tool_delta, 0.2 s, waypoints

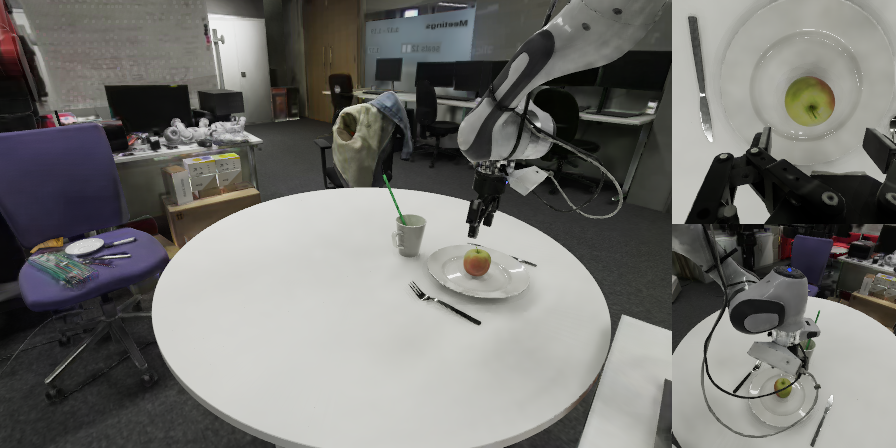R 357 422 819, -3 100 1, -67 -1 -74, 88. Camera 555, -1 43 90, 100 2 0

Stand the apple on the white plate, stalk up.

R510506451501504501500
